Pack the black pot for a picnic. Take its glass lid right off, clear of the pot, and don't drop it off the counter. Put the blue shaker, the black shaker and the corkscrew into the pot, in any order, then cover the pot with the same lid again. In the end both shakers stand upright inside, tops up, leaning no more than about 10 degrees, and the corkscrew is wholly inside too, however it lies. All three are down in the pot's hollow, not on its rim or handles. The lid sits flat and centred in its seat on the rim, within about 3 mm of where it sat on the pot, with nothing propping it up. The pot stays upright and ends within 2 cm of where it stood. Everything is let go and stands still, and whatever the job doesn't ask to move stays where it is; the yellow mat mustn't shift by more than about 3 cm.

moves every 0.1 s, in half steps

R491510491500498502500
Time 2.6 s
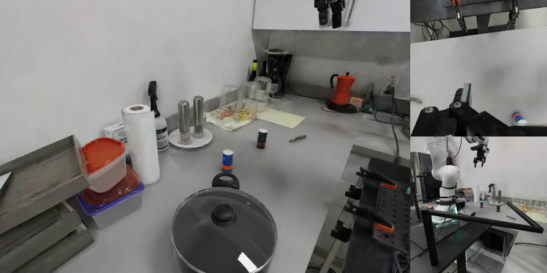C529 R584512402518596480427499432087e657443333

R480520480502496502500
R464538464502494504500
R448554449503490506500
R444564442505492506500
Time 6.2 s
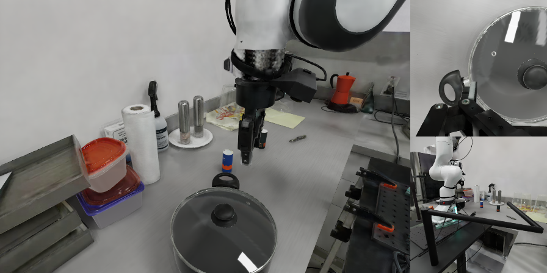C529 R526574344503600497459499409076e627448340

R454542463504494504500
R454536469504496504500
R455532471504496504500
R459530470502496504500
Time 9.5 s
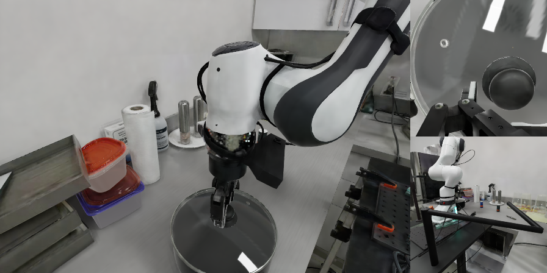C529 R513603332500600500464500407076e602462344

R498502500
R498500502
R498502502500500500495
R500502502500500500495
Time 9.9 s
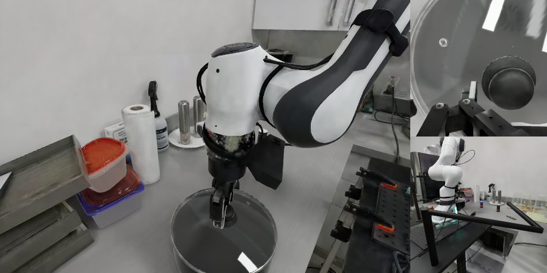C529 R513603332500600500464500407073e602462344

R500502502500500500494
hold
R500500500500500500460
R500500500500500500460
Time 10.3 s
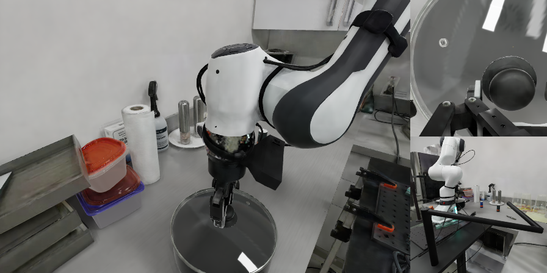C529 R513603332500600500464500407062e602463345

R500500500500500500460
R500500500500500500460
R500500500500500500460
R500500498500500500460
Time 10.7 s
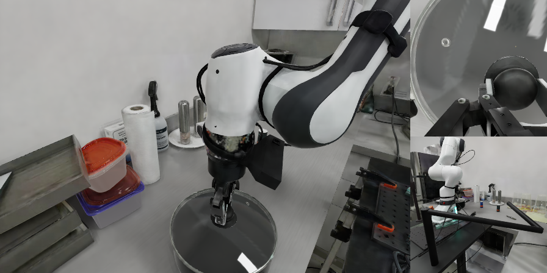C529 R513603333500600500464500407046e602463345

R500500498500500500460
R500500498500500500460
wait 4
R500490500
R500482500
R500460500
R500438500
R500428500
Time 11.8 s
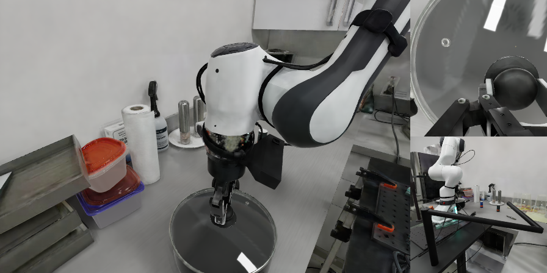C529 R512602333499600500464500407046e602462344

R502422500
R506432497
R510446499
R512458499
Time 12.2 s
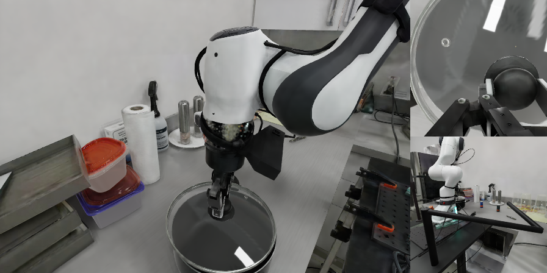C529 R511597333498600501464500407046e605460343

R514466499
R514468499
R512468501
R508474503
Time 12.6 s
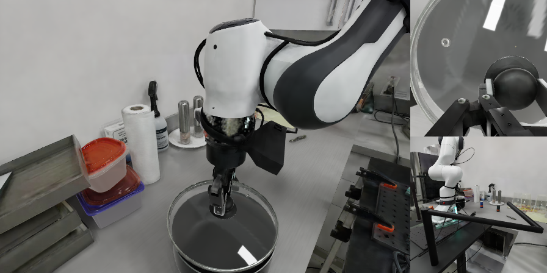C529 R512594332500600500464500407046e606459343

R509486505
R509498505
R506506503
R504508500
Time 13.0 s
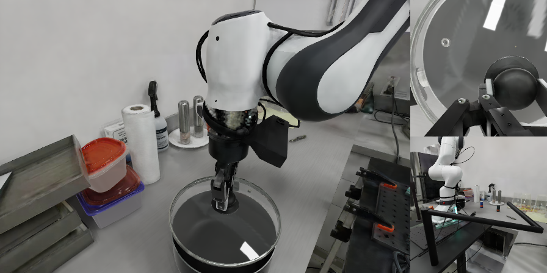C529 R513593333500600500464500407046e608458343

R498506498
R494504497
R492502497
R492502499
R492502499
R492502499
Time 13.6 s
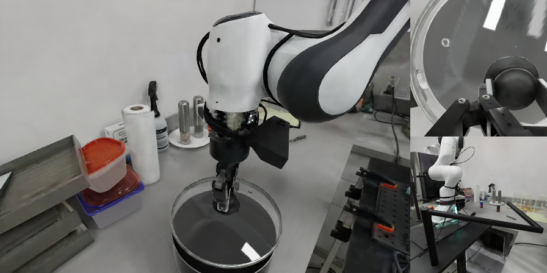C529 R513593333500600500464500407046e608458343

R494502499
R496502500
R496502500
R498504500
R498504500
R511500511
R522498522
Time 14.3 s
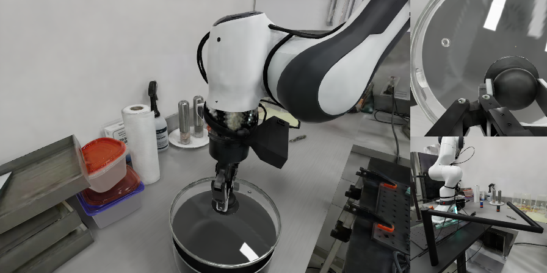C529 R513593333499600500464500407046e608458343

R546494539
R566488555
R581480562
R589472565
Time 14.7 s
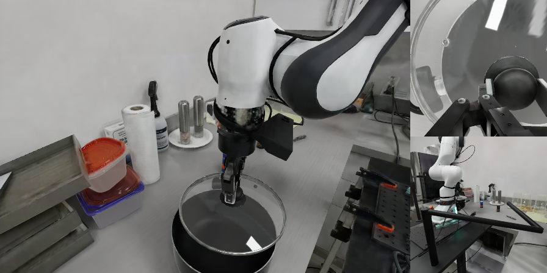C529 R519594340500600499464499407046e611456345

R595466564
R597466564
R575470544
R575472544
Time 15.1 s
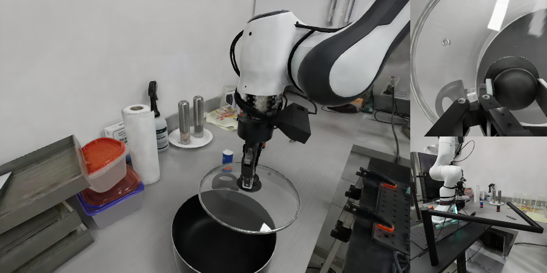C529 R530591349500600499464499407046e620451345

R575472546
R582472556
R567474547
R570474551
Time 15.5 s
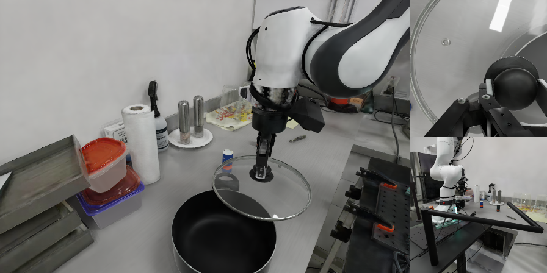C529 R539590356501600499464499407046e626448343

R572472551
R580472558
R565474545
R567476549
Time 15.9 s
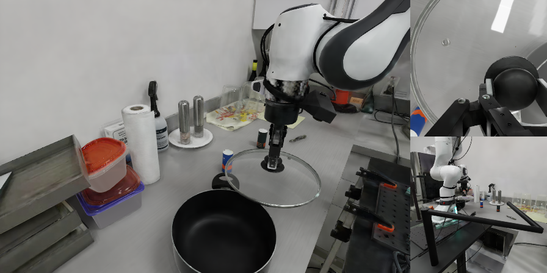C529 R547588363501600499464499407046e633446342

R570480551
R578482558
R563484544
R561500544
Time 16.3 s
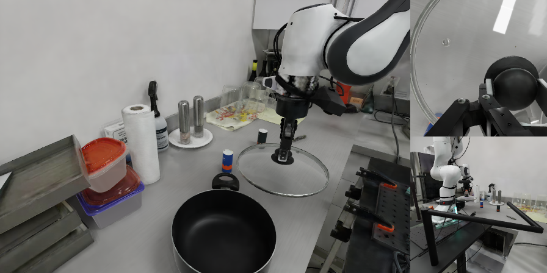C529 R556588371501600499464500407046e637445341

R561516542
R565532545
R554554539
R541572530
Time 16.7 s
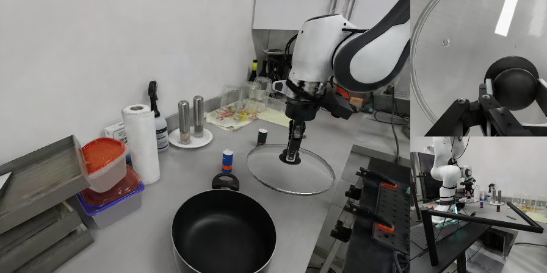C529 R564593376499600500463499407046e638445342

R526586521
R514598515
R507604509
R501606508
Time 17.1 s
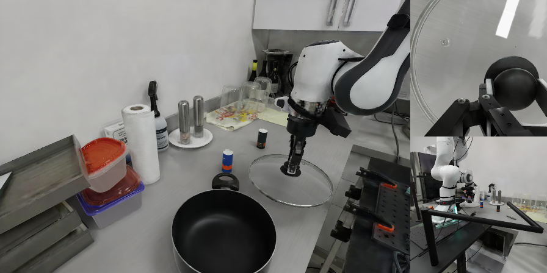C529 R568606378499600500465500406046e629449350

R497580506
R490572505
R486562505
R486558505
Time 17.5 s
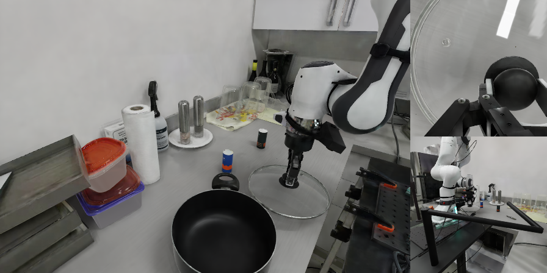C529 R568617378499600499464499407046e620454357

R488554503
R492548503
R492540505
R494532505
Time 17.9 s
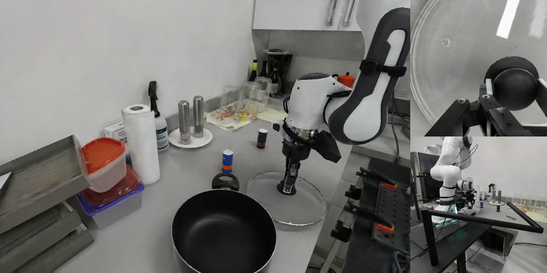C529 R568623378499600499464499407046e613459360

R494526505
R494522505
R496522504
R496522502
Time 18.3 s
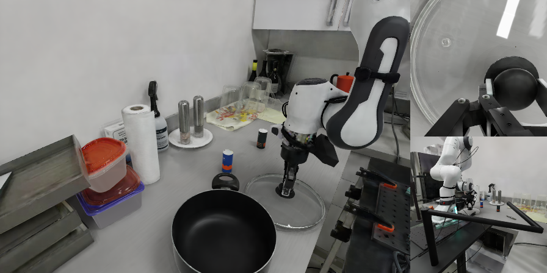C529 R567626378499600499464499407046e610461361

R498518502
R498512502
R498508502
R498506504
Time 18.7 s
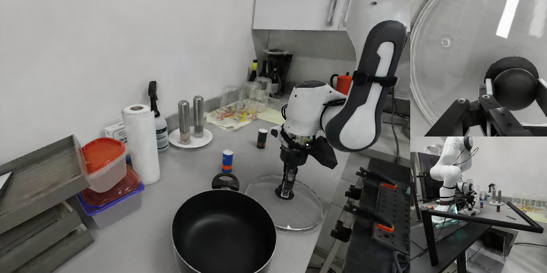C529 R567628378499600499464499407046e609462362

R500506502
R500506502
R500504502
hold
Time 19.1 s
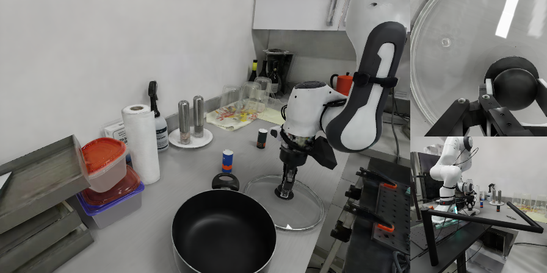C529 R567628378499600500464500407046e608463361

hold
hold
hold
R502502500500500500520
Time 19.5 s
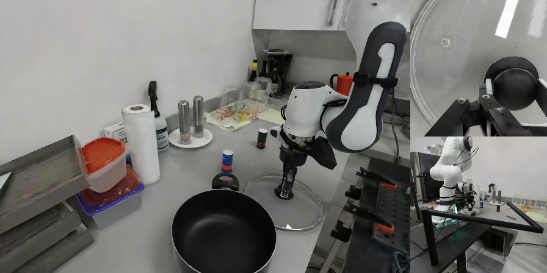C529 R567628379499600500464500407046e608463361

R502500500500500500520
R502484500500500500520
R502466500500500500514
R509426507500492500505
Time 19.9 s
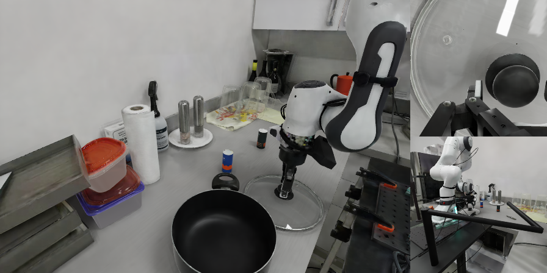C529 R566627379498600501464500407066e610462361

R516388514500484498500
R536392538498478498500
R557410560500474498500
R574438573498474496500
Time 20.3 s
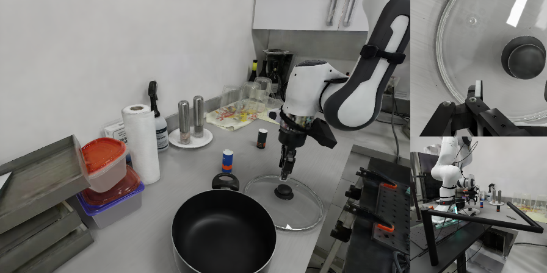C529 R566615387497600502473501404066e620455360

R578468570498474496500
R571486567496474496500
R565496566496474496500
R549498541496480496500
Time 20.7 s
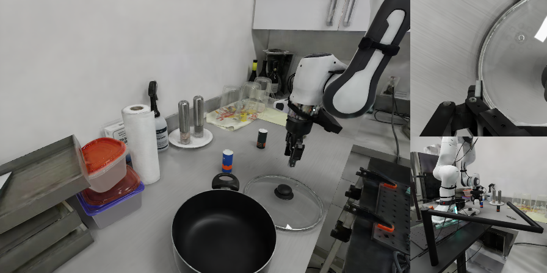C529 R576613400498600502484502401066e627454363

R543500544496480496500
R539502550496478496500
R543504566496476496500
R533506551494482497500
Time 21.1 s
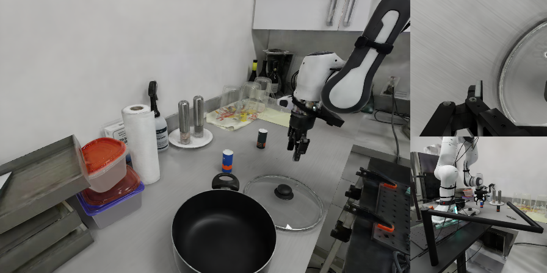C529 R582613409498600503492503400066e629454366

R534510555494482499500
R534512557494478499500
R537512568494476499500
R529510551494480499500
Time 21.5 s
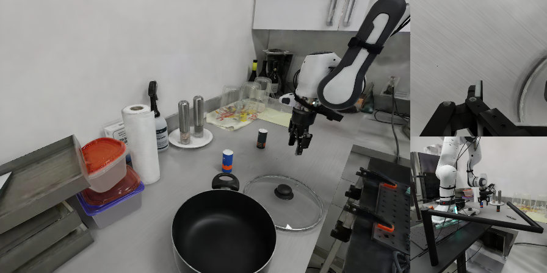C529 R587614419498600503501503400066e632455371

R530510555494480499500
R532510557494478499500
R535510567494476499500
R527510551494480499500
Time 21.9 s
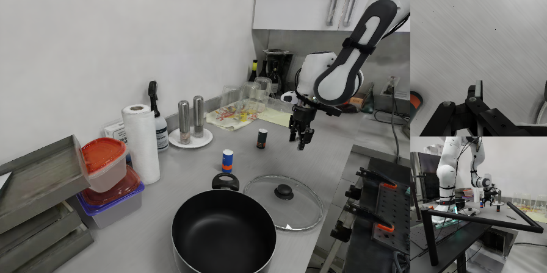C529 R592615429499600503509503400066e634457376

R530510555494480499495
R530512559494478499495
R535512569494474499500
R527510551494480501500
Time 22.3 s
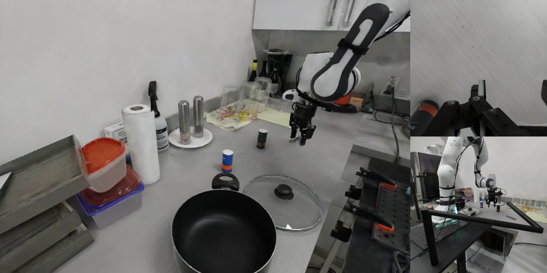C529 R597616439499600502517503402061e637460380

R528512555494480501500
R528512559494478501500
R534512571494474501500
R524510554494478501500
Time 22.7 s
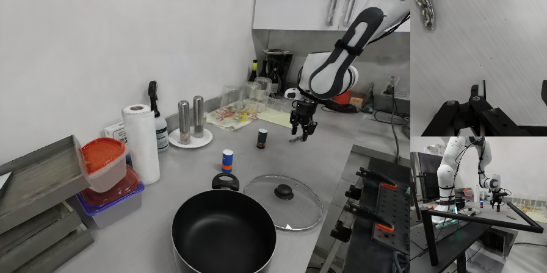C529 R603617449500600502526502403061e639463385

R526510558494478501500
R526512560494478501500
R532512571492474501500
R524510554492480503500
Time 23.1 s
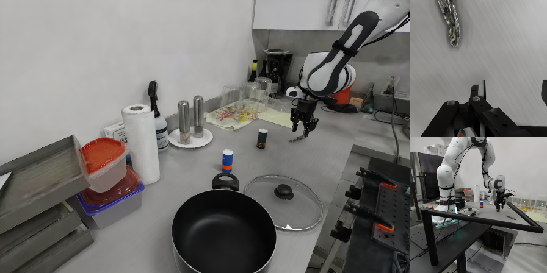C529 R608618459500600502534502406061e642466390

R524510558494480503500
R527512562494478503500
R530512571494474503500
R520510554494480503500
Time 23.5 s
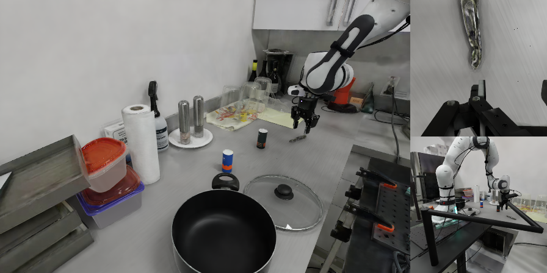C529 R614619469501600502542502409061e646470394

R520510552494480503500
R515510547492482503500
R513508545492482503500
R512508541494484505500
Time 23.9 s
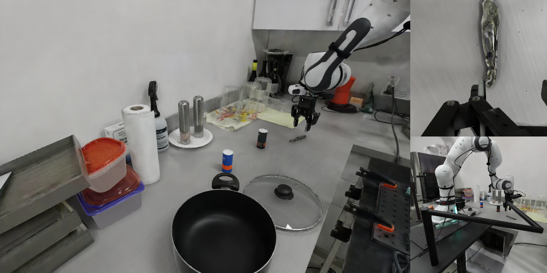C529 R617620477501600502548501412061e648474397

R510508535494486505500
R507506525494486505500
R504506518494488505500
R499504514494490505500
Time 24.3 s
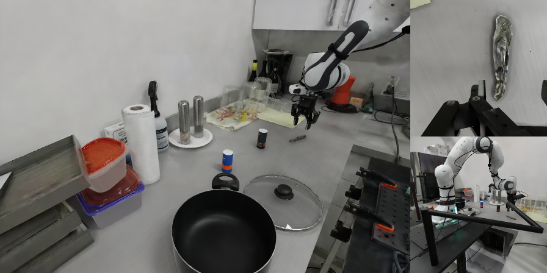C529 R620620482501600502552501415061e649476400

R499502512492490505500
R501502510492490505500
R501502512494490505500
R499502506494492505500
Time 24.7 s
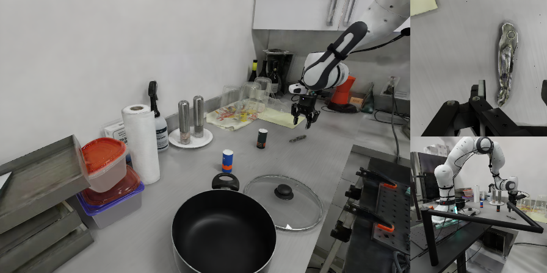C529 R621621484501600502554501416061e650478401

R496502500494494505500
R494500497494494505500
R493500495494494505500
R493498493494494505500
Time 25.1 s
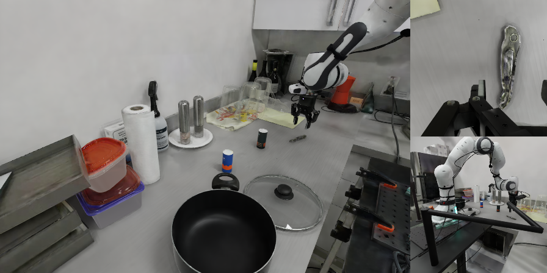C529 R621621485501600502555501416061e650478401

R495498492494496505500
R495500494494496505500
R498500496
hold
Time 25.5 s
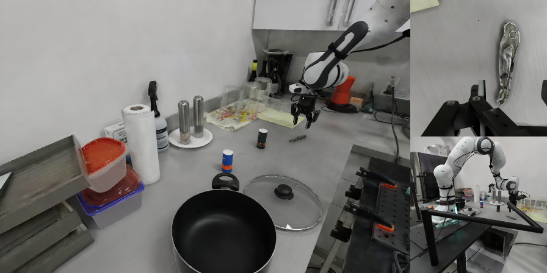C529 R621621484499600500556500417061e652479401

hold
R496500498
R496500498
hold
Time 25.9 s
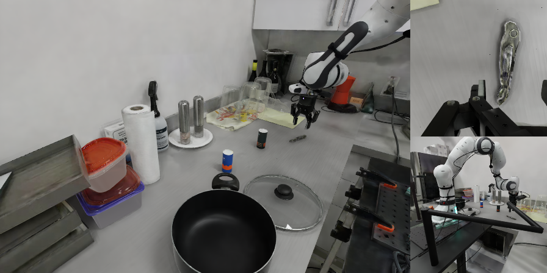C529 R620621484499600499557500418061e652479401

hold
hold
hold
R504518500
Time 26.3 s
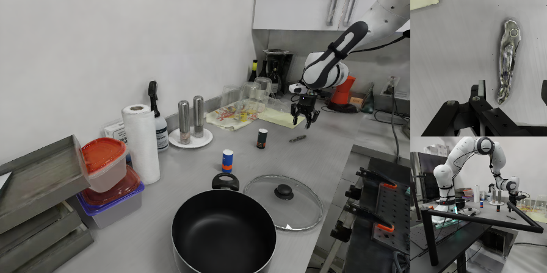C529 R620621484499600499556500417061e652479402

R506538501500498498500
R506560503
R509578507
R509578511
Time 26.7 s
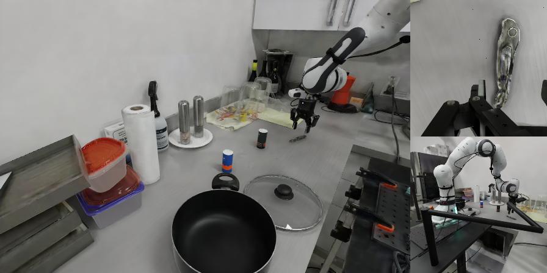C529 R621628482498600496556498417061e653483404

R508570515506496497500
R504554518508496497500
R504538518508496497500
R504524518508496497500
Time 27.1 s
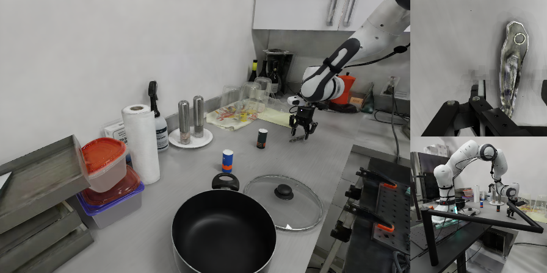C529 R621636483497600496557498418061e652489407

R506514515508496495500
R506510515508496495495
R505508514508498495495
R505508512508498495495
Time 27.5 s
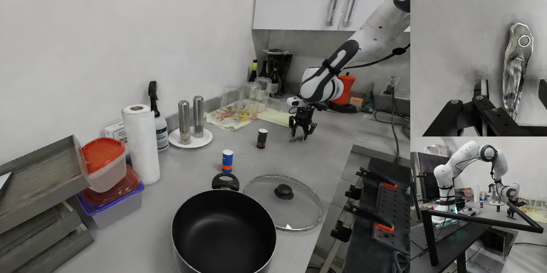C529 R620637483497600496557498418056e652490408

R507508509508498495500
R507508509508498495500
R507506509508498497500
R507506509508498497460
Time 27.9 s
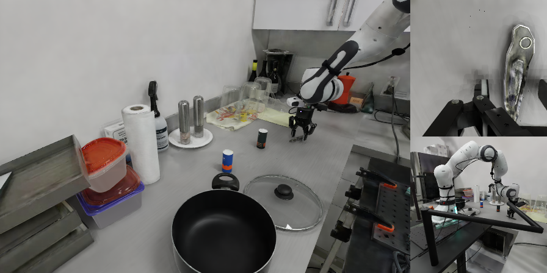C529 R621637484498600497558499418054e652490408

R505506508506498497460
R502504502504500498460
R502502498502502498460
R503498494500502498466
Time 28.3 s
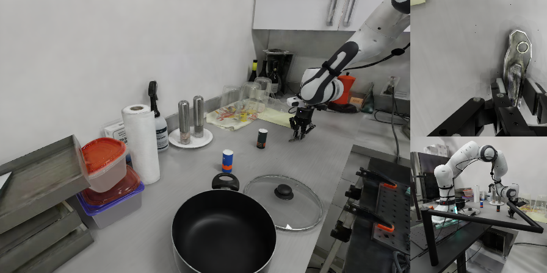C529 R621637485499600499559500419023e651490408

R500500500500500500500
R500500500500500500504
hold
hold
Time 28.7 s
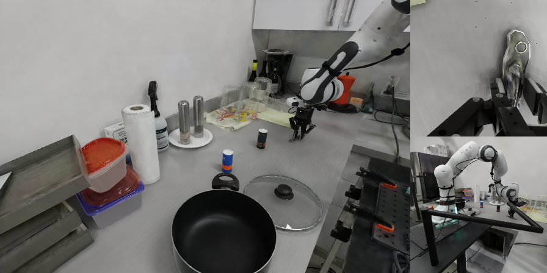C529 R621637485499600499559500419025e651490408

hold
hold
hold
R500500500500500500474
R500500500500500500474
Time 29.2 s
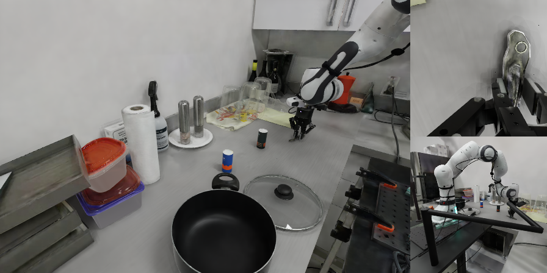C529 R621637485499600499559500419022e651490408

R500500500500500500477
R500500500500500500478
R500500500500500500478
R500500500500500500478
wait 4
R500488500
R500474500
R500444500
R500414500
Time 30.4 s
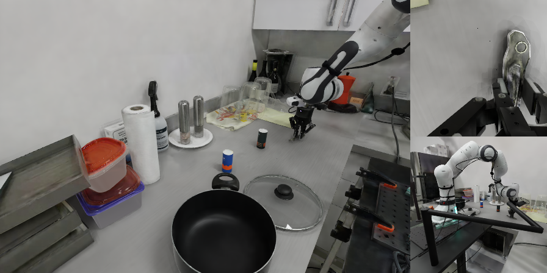C529 R621636486499600500559501419021e651489407

R500406496
R501410486
R501434474494500501490
R503458468492502503490
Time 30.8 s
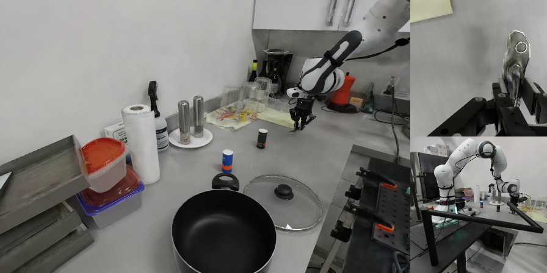C529 R621626489500600503559502420021e651484405

R503474468492502503490
R503482468492502503490
R501482472492502503490
R499480474494502503490
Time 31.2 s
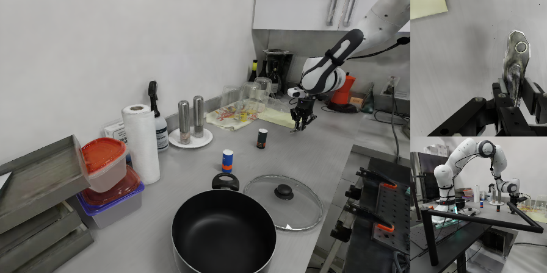C529 R621626488500600501559501419021e652483404

R500480478494502503490
R500482484
R501488490
R502496496
